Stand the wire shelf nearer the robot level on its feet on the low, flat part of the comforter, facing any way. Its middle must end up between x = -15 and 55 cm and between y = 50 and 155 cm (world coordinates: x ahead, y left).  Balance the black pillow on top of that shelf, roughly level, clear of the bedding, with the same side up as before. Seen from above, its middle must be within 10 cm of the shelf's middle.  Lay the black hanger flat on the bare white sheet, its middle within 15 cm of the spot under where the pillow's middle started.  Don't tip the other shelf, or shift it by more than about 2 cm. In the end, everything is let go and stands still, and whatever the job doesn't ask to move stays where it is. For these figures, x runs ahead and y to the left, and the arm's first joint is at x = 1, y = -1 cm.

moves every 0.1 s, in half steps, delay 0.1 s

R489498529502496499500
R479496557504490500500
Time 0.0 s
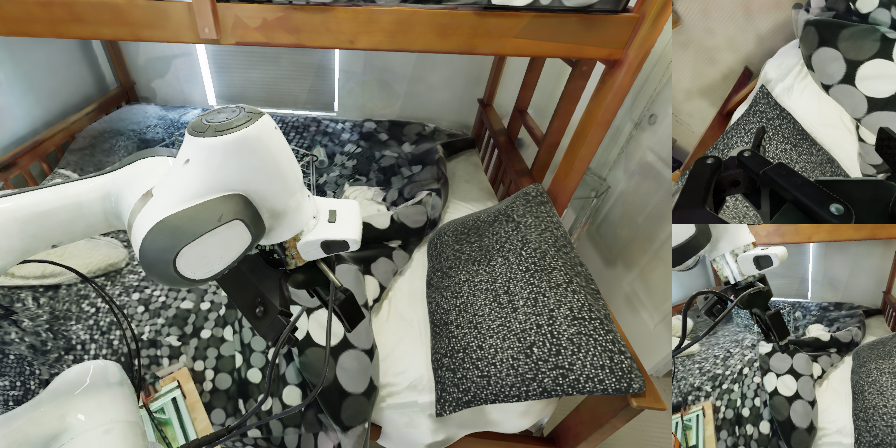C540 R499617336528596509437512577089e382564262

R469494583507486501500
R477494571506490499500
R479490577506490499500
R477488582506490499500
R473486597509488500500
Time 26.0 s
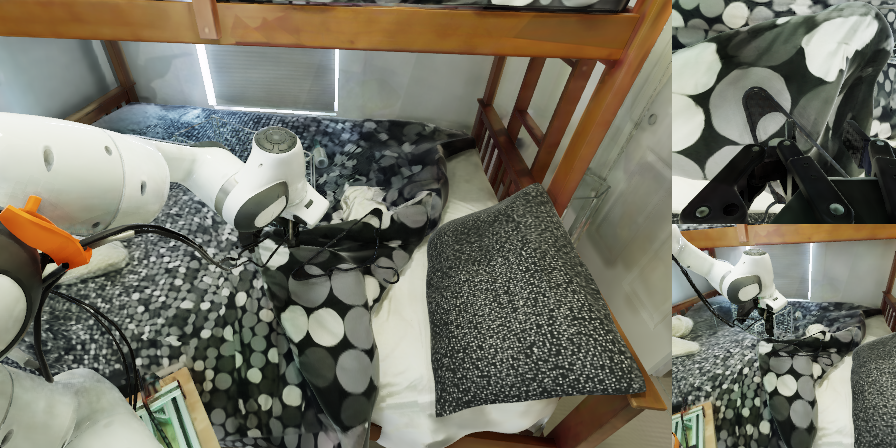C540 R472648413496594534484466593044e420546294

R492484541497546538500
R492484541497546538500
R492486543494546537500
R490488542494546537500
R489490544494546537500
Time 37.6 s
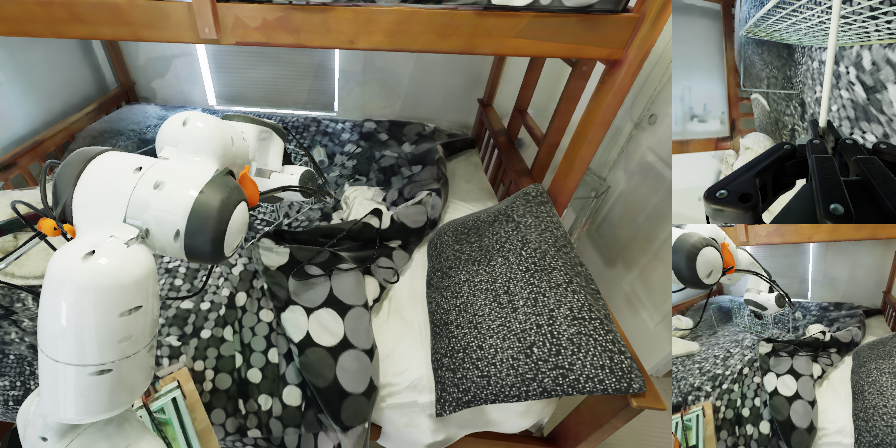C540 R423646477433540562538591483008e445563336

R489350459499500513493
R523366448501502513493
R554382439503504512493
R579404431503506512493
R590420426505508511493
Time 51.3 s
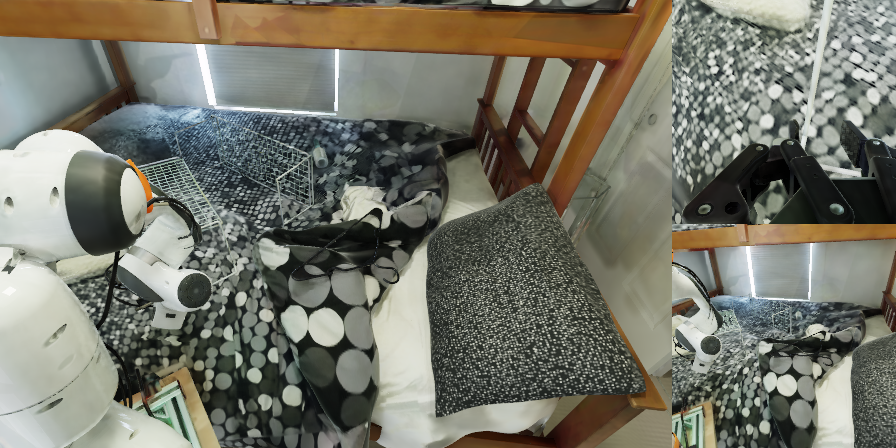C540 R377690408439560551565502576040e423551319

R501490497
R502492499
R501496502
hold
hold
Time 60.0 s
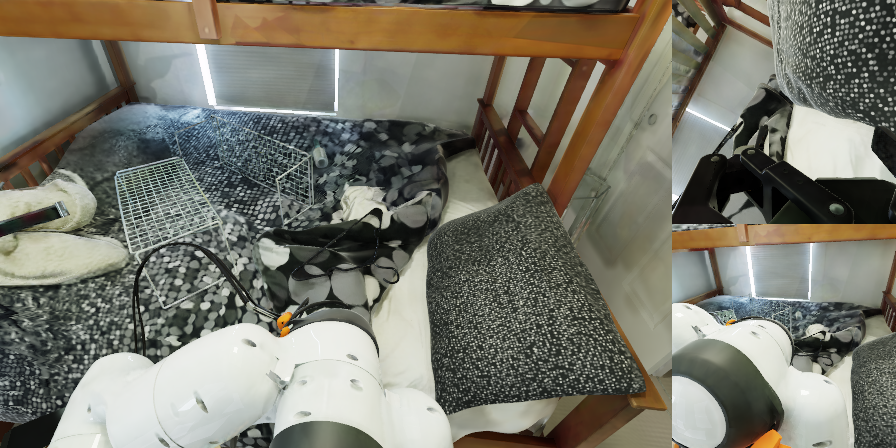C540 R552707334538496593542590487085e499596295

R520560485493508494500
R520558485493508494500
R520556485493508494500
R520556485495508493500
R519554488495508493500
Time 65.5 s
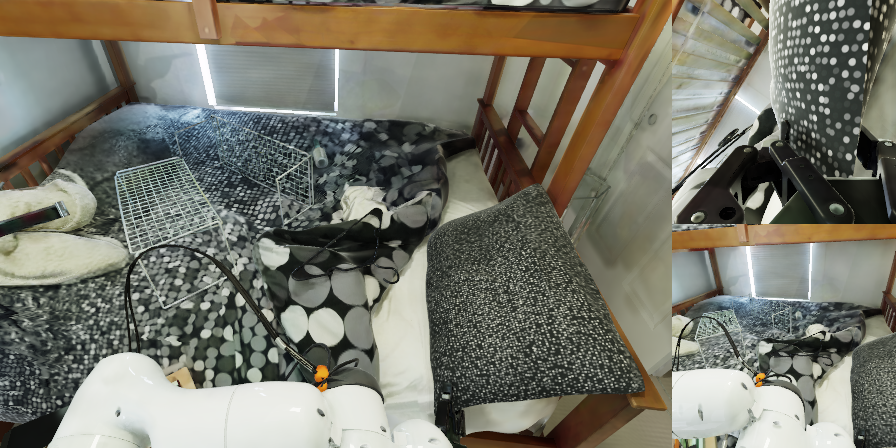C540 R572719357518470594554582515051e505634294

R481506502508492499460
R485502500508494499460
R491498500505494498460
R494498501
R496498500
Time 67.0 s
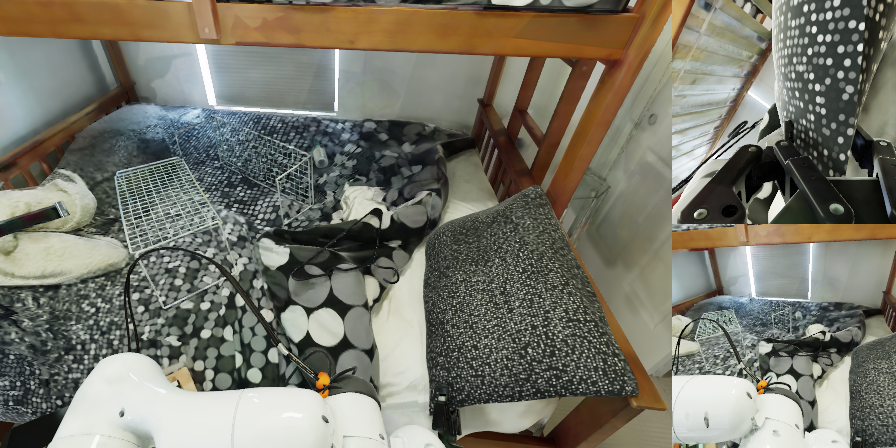C540 R569720357514466593554582522048e504638293

R499450468491502500490
R497436462489504500490
R490426463488506503490
R484420463487506506490
R478414466486508508490
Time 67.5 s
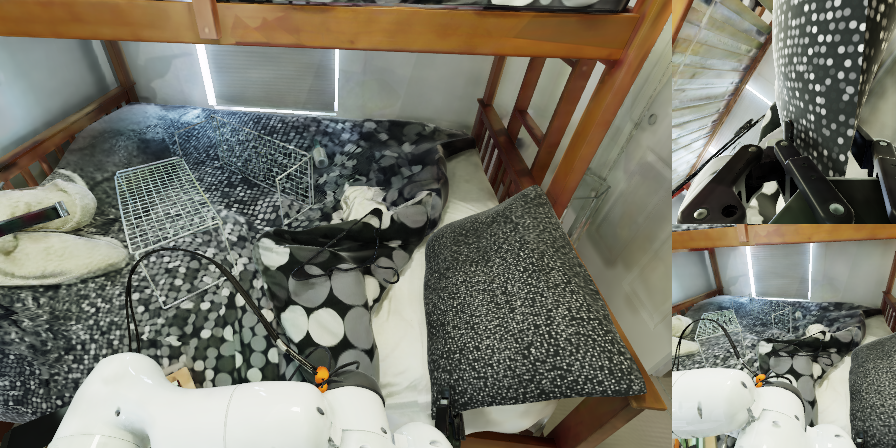C540 R568715352512470595555582519048e505631293

R473408468485510511490
R471398473484510514490
R469392479483512516490
R466386482482512519490
R465382485481512521490
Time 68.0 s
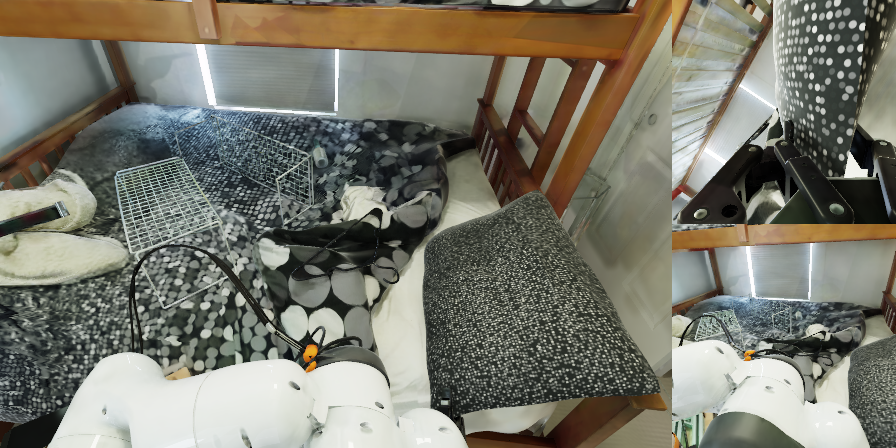C540 R564702346514477596551585513048e503612292

R463380486480510524490
R462378488481510526490
R458380490481512526490
R457382491481512526490
R455382491480512524490
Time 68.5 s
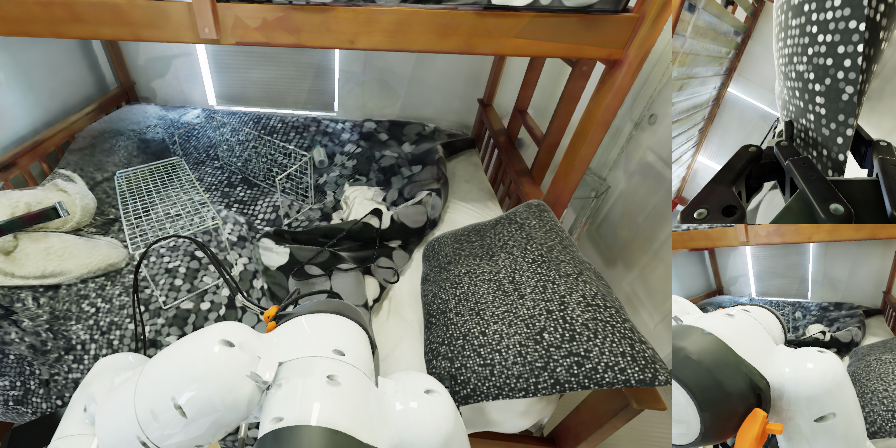C540 R559685343519488598543590503048e494588293

R457384491479512522490
R457384492479512522490
R460384493478514520490
R457384492478514520490
R457386491478516520490
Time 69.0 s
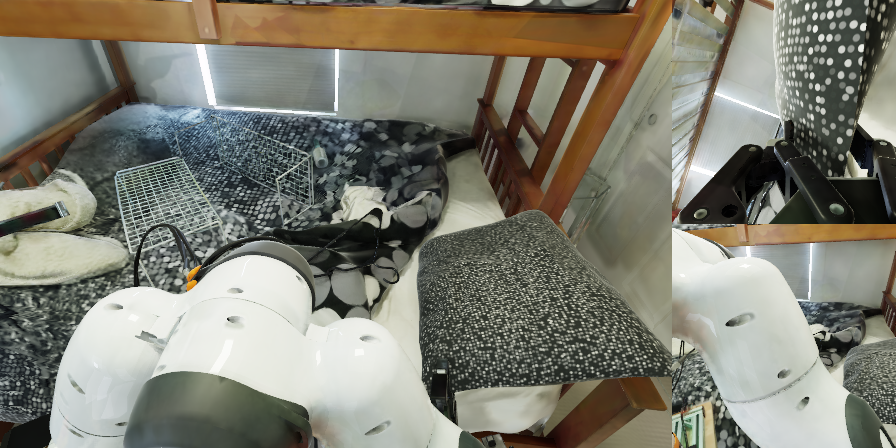C540 R554668343522500598534594492048e477567294

R451388487478516520490
R447390484479518522490
R448392481480520524490
R450392480481524526490
R459396481482526528490
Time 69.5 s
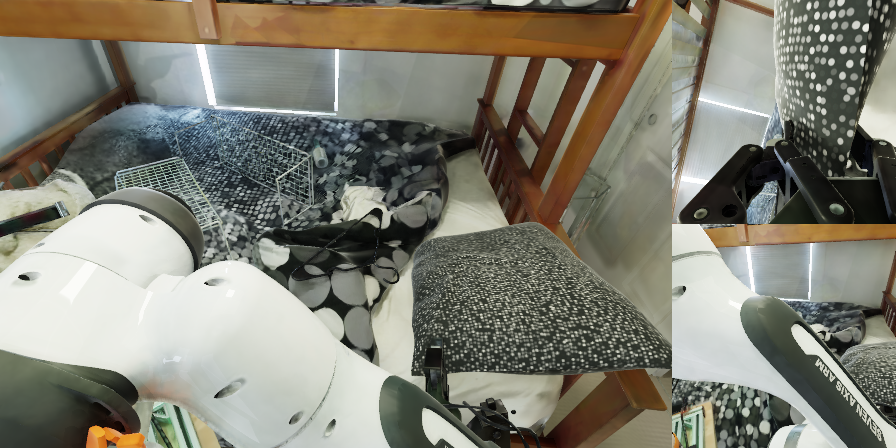C540 R547650343525514596523595480047e452552291

R464400483482528530490
R473412488485528531490
R478424490489530531490
R485436491491530530490
R488444492494530531490
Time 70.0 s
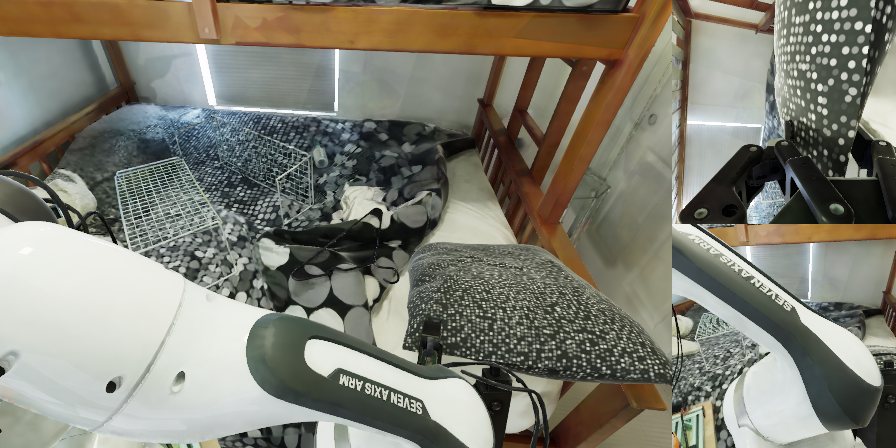C540 R543636343532527591504595471047e427546287

R492446492494530531490
R494446492496530530490
R497438493497528523490
R499432492501526517490
R502428490504520509490
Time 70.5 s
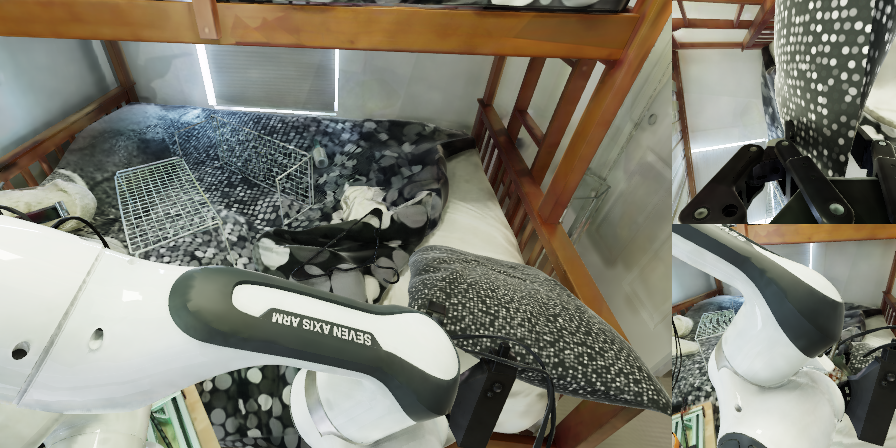C540 R541628344536534587485594469047e415547286

R506426489507518506490
R510422489509516500490
R515416489513514499490
R518410492514514496490
R521402493515514495490
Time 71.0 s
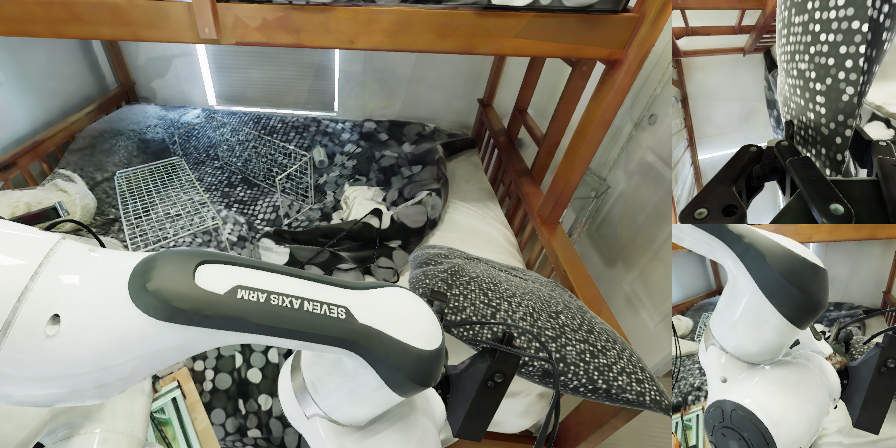C540 R541622345537534586481594471047e410548285

R520394496517512495490
R521388497519512494490
R518382501523510492490
R514378503525508491490
R510372507528504490490
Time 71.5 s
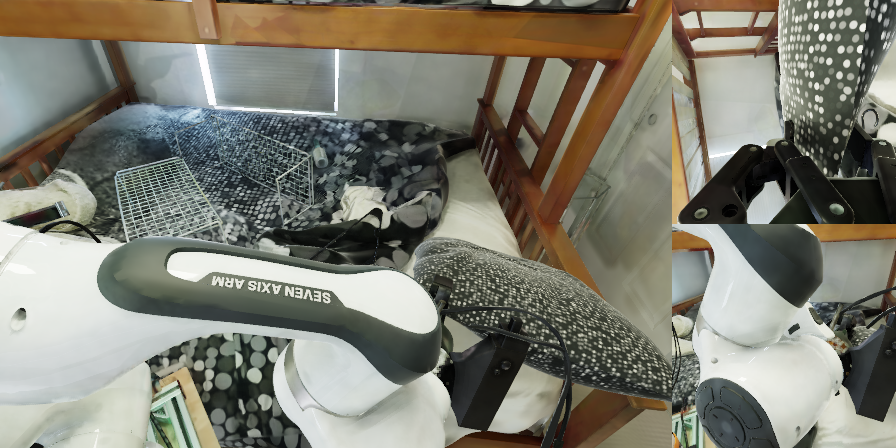C540 R542614346539531587483595474047e407548284

R504368509528502490490
R499364512530500489490
R493362514532498488490
R489360516534496487490
R488360516534496487490
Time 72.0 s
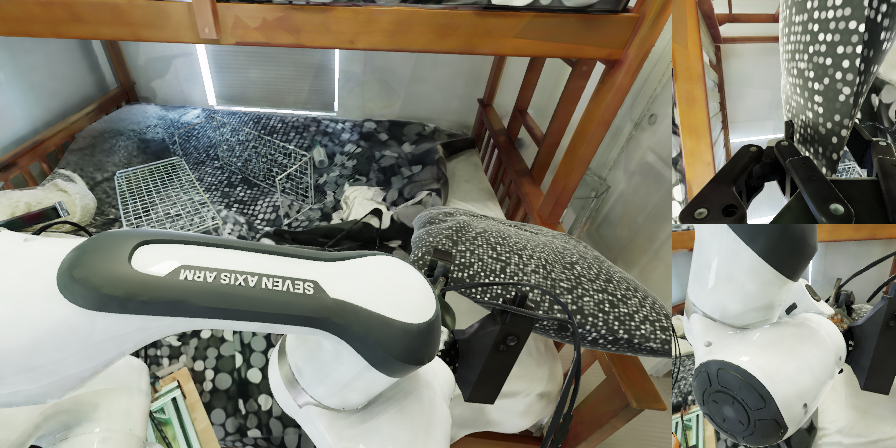C540 R539601350535520592489598482047e404549282

R496384506528500490490
R503406497523504492490
R510428489518506496490
R513438485516508497490
R515440485516508497490
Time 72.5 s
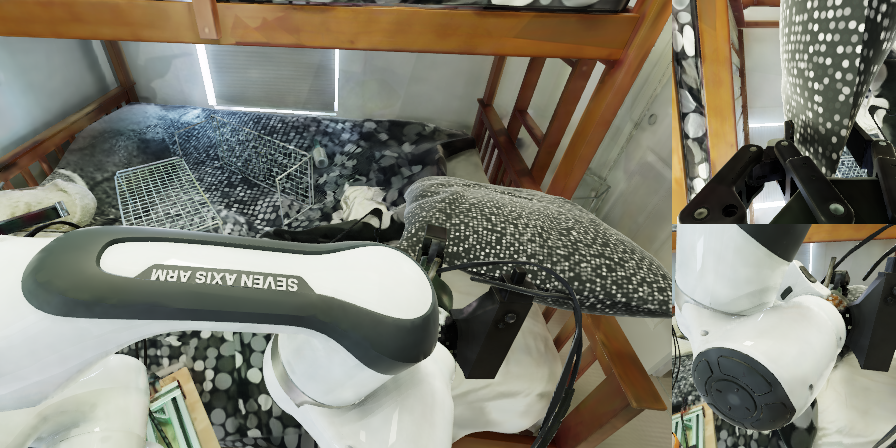C540 R537592353531513594493599489047e402550281

R514440487516508497490
R512446488514508496490
R506460493510504498490
R501478497
R498494501
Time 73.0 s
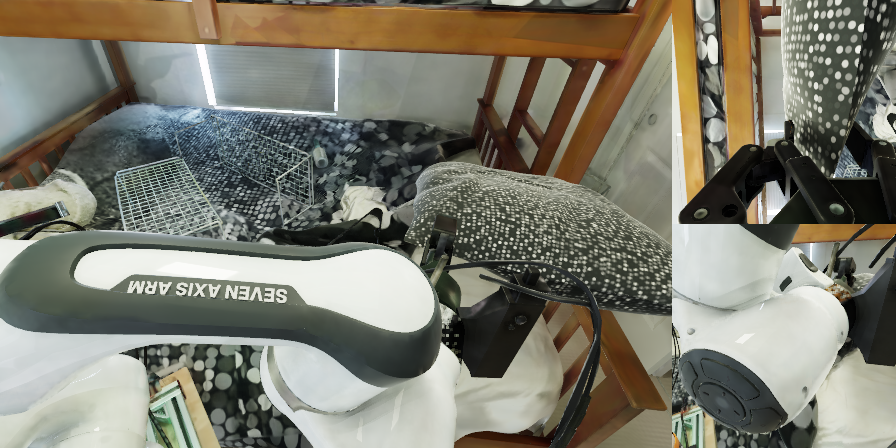C540 R538585351534506594495600495047e401550280

R499506503
R499510503
R501510502
R501510502
R502510499
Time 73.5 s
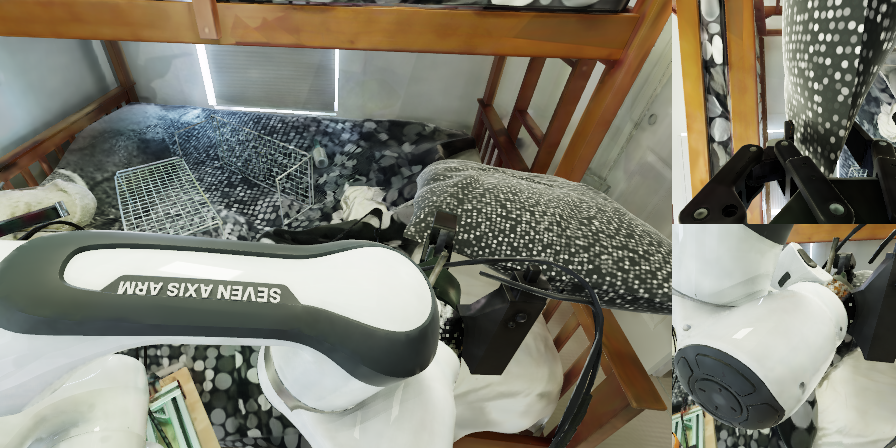C540 R538584352534505594495600497047e401550279

R502510499
R500508500
R500506500
hold
hold
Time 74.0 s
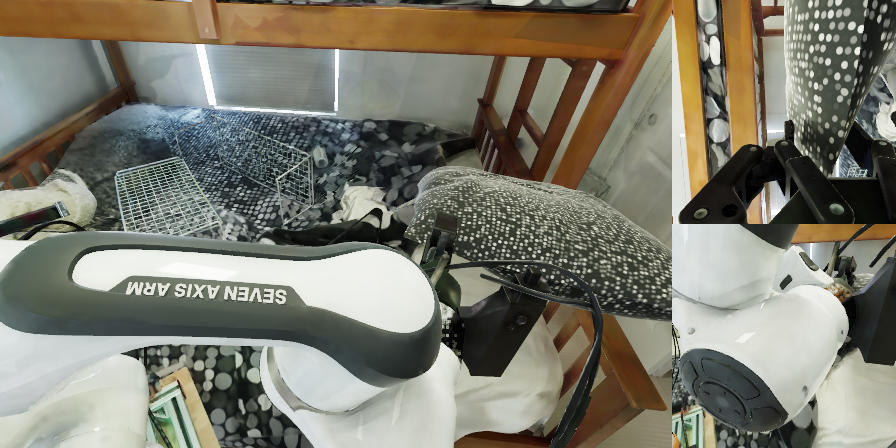C540 R538585352534506594494600496047e401550280

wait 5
R484494518501494497490
R468490536503488497490
R454486555505482496490
R446484565506480493490
R443482569508478492490
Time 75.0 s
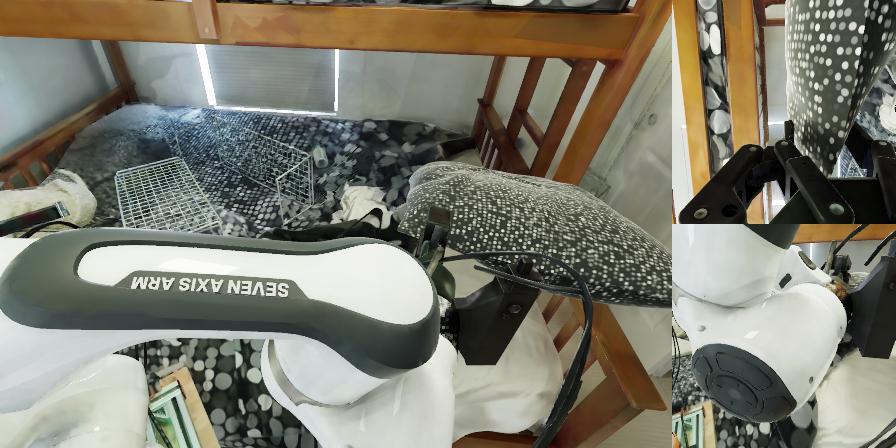C540 R535584356529504596495600497047e402550279

R442482567508480492490
R443480564510480493490
R445480563510482493490
R441480565510480493490
R439480566512480493490
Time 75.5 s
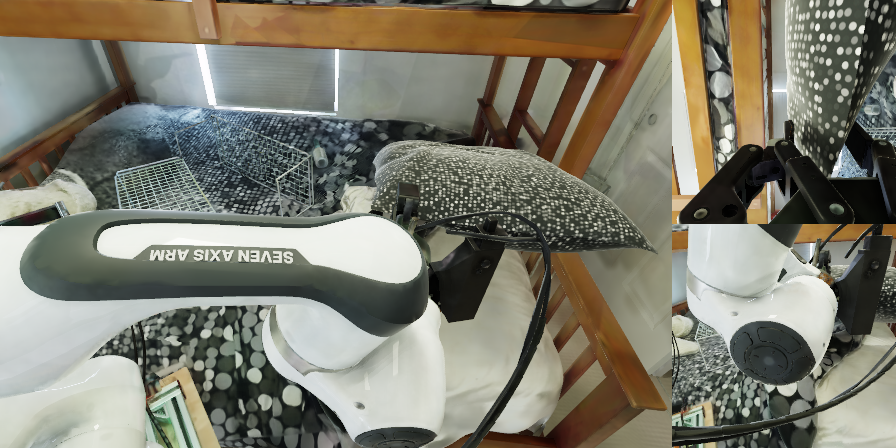C540 R525582368514501599498600499047e403550278

R433482566513480494490
R429484566513480494490
R447488547510486498490
R443490545508486499490
R437490545508486499490
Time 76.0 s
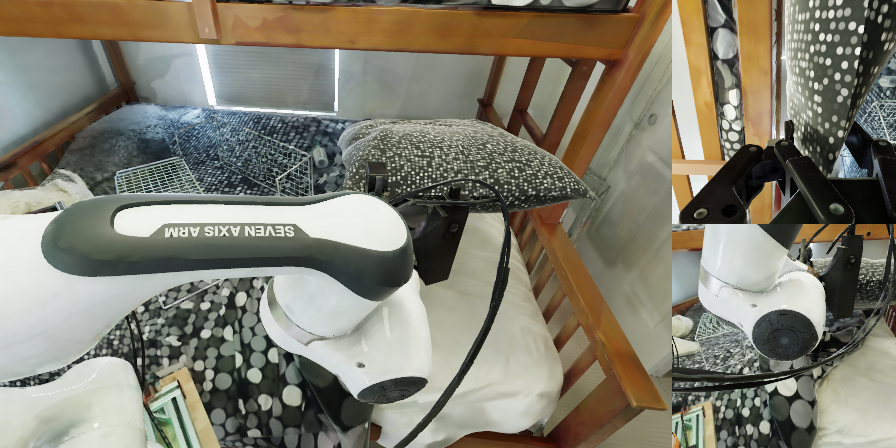C540 R513579380501497600500600503047e404550277

R446490537508488499490
R433492540510486498490
R424492542510486498490
R431494537510488498490
R423494538509486500490
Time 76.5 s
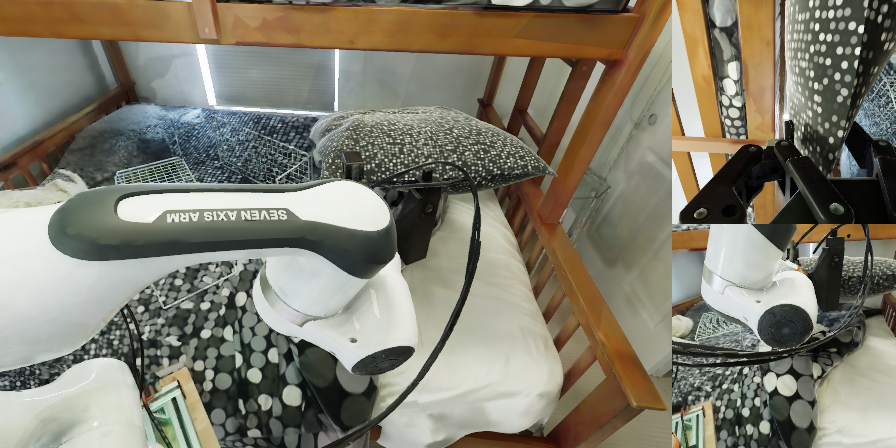C540 R503579387490494599501600506047e403550276

R418494538509486500490e489508474
R429494533509488500490e491508475
R423494534509486500490
R419496535509486500490
R429496531509488500490
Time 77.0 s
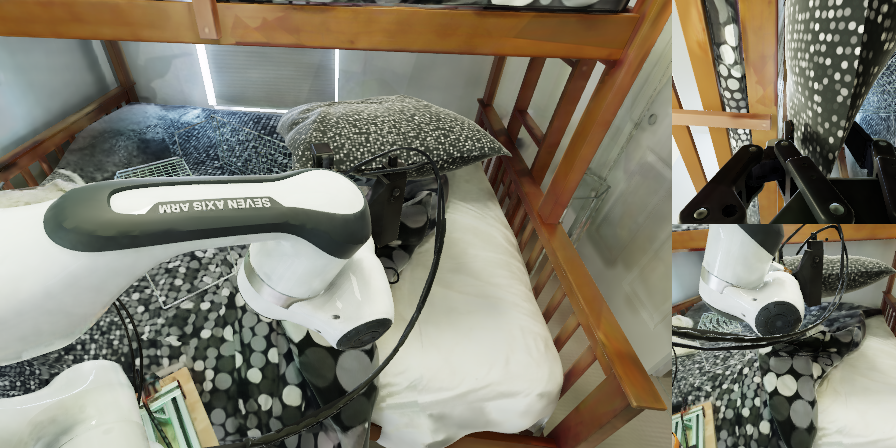C540 R489579395480492598500600508047e402551273

R422498532507486501490
R418498532507484501490
R427498528507486501490
R421498530507486501490
R417500530507484501490
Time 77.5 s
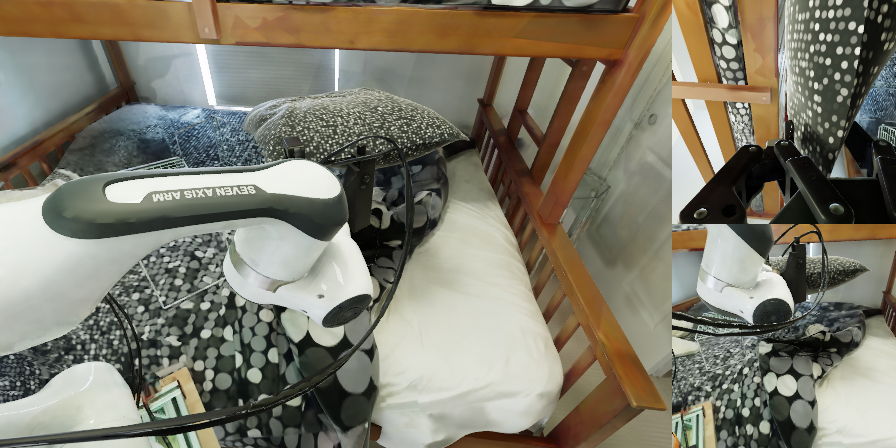C540 R475580401469491595499600509047e402552271

R428498525507488501490
R422500526507486501490
R418500527507484501490e508502483
R429500522507486501490e511502484
R421500524508484503490
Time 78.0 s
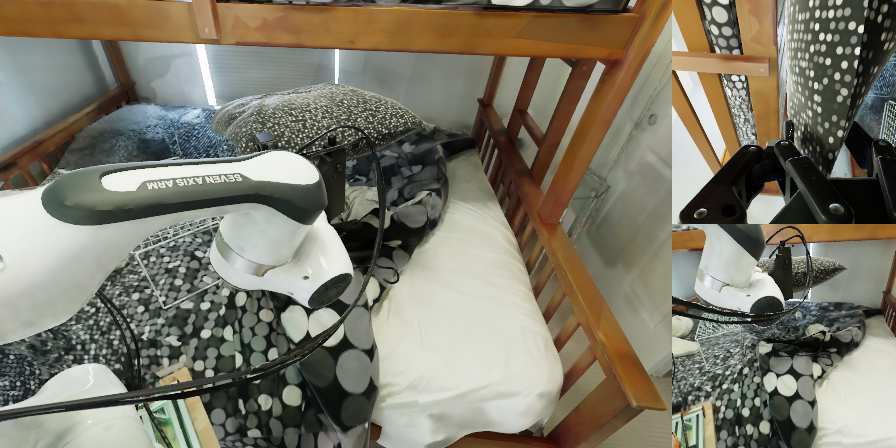C540 R461581406459491591499600510047e403552270

R419502524508482503490
R431502522506484504490
R425506522506482504490
R422508526506482504490
R432508523507484506490
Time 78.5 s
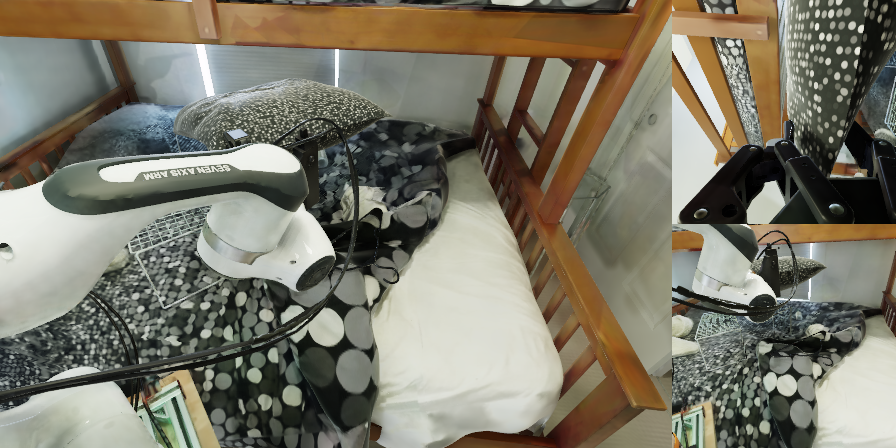C540 R446582410448490585498599511047e405552269

R426512526507482506490
R422514526507480506490
R433514523507484506490
R428520520507482506490
R425526518507482506490
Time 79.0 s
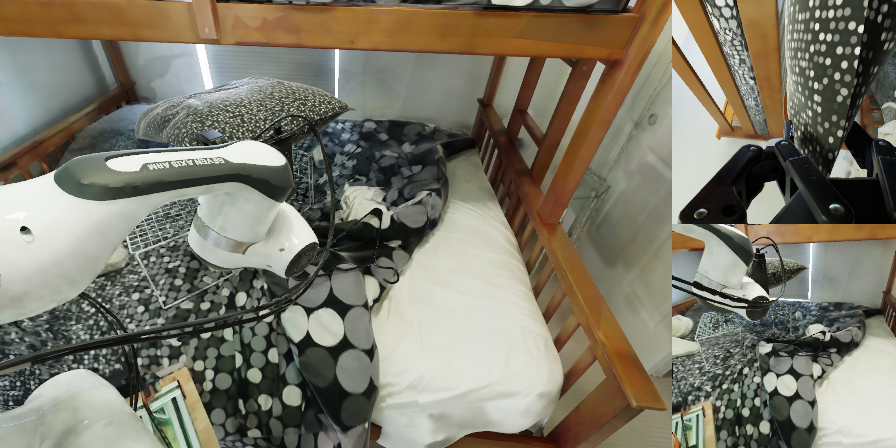C540 R431584413438488577496599512047e407551270

R435524515507486506490
R431532513506486508490
R428538510506486508490
R438536508506488508490
R436544504506488508490
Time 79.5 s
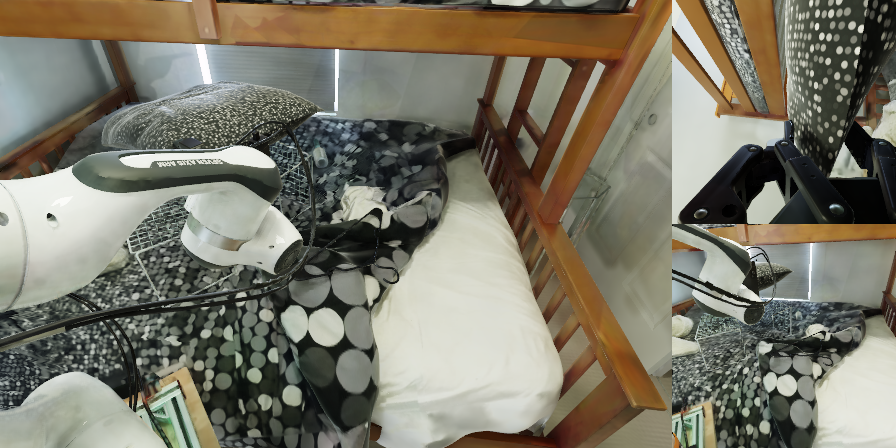C540 R418589415430486570493599513047e410549273

R435552502508488508490
R446544502508492508490
R447554499506492508490
R446562497506492508490
R458550499506494508490
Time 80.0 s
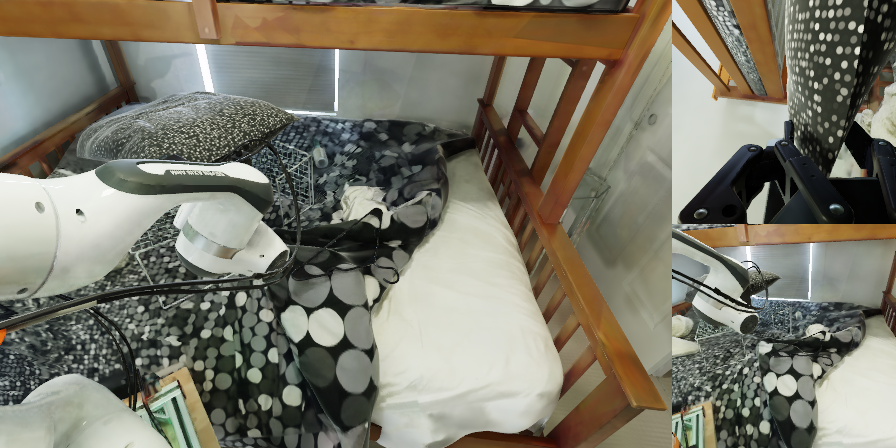C540 R407599414425484565491599514047e413548278

R459560496506494508490
R462568497507494510490
R471552498507496510490
R472560497507496510490
R472568497507496510490
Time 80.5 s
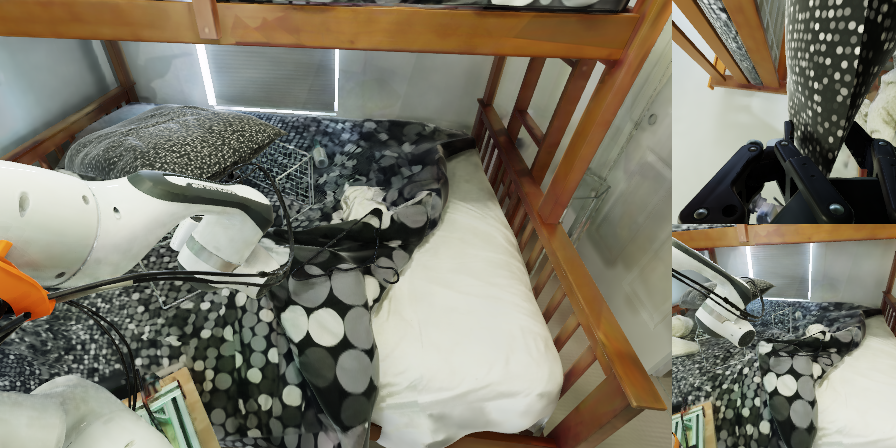C540 R400610413423482562489598515047e417547285

R477550497506496508490
R476554495507496510490
R476552495507496510490
R475550493508496509490
R478536494506496508490
